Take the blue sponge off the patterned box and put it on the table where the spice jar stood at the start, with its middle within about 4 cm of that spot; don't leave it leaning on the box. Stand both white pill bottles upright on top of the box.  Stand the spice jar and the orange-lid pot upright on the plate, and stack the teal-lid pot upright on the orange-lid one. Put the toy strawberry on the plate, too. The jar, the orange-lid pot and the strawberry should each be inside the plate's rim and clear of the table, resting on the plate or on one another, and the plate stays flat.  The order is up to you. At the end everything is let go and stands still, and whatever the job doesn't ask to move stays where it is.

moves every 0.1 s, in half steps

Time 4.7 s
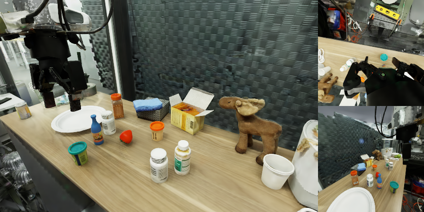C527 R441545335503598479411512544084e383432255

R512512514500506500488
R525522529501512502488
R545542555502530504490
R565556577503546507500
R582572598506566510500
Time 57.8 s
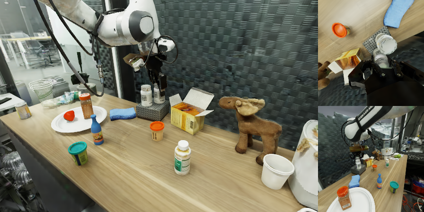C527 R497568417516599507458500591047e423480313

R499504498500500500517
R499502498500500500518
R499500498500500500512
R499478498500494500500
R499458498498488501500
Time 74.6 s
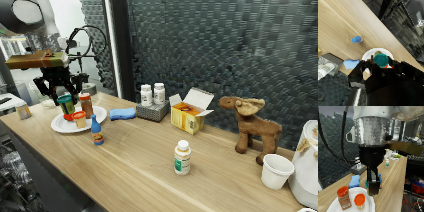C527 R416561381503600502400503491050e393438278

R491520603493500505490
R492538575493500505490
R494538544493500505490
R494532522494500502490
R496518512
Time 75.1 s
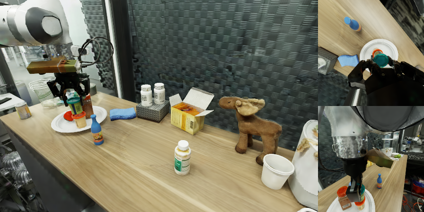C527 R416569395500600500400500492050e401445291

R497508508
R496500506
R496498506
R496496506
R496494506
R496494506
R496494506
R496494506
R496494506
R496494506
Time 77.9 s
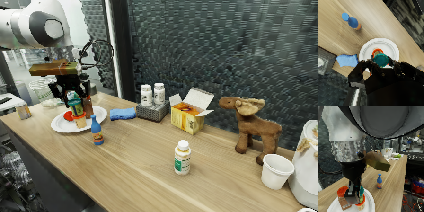C527 R416571396501600500400501492050e402447293

R499500498498500501518
R499504498498500501518
R499502498498500501518
R499500498500500500513
R500478500501500502505
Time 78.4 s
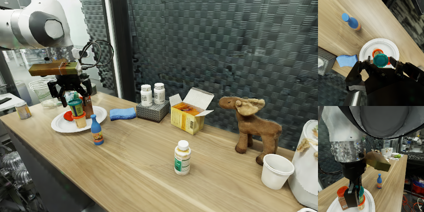C527 R416571396501600500400501492068e401446293

R500456500
R499424498
R497400499
R497394497500498500515
R496398495498496501515
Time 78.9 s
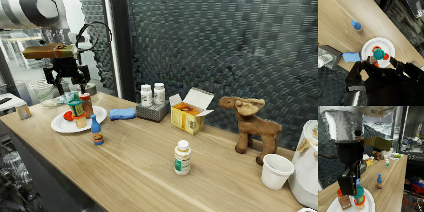C527 R416557396501600500400501493075e398443288

R498424494499496503513
R498448496
R499476498
R500494500
hold
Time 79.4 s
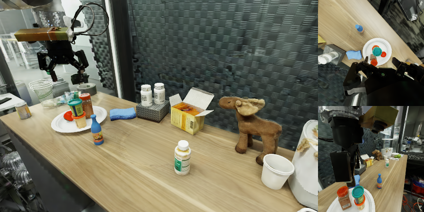C527 R415547396501600500400501492084e396440284

R500506500
R498506501
R499506503
R499506503
R499506503
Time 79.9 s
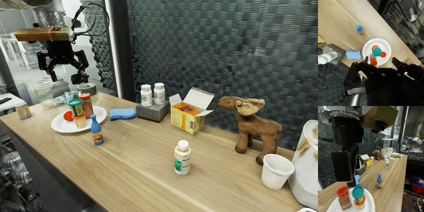C527 R415547395500600500400500491084e396441284

R499506503
R499504503
R500502504
R502500504
R502498504
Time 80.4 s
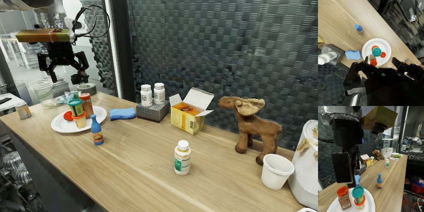C527 R415548396500600499400500491084e397441284

hold
hold
hold
hold
hold
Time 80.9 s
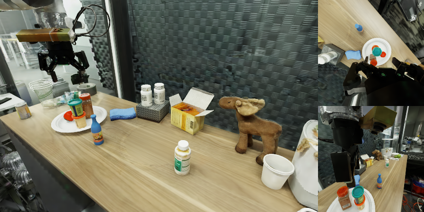C527 R415548396500600500400500491084e397441284

hold
hold
hold
hold
hold
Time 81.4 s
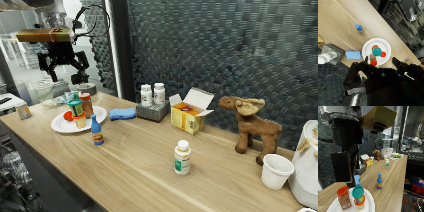C527 R415548396500600500400500491084e397441284

hold
hold
hold
hold
hold
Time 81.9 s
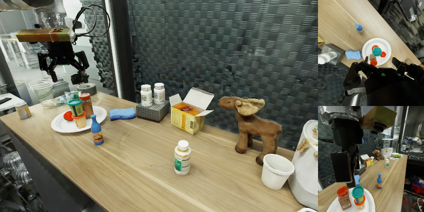C527 R415548396500600500400500491084e397441284

done
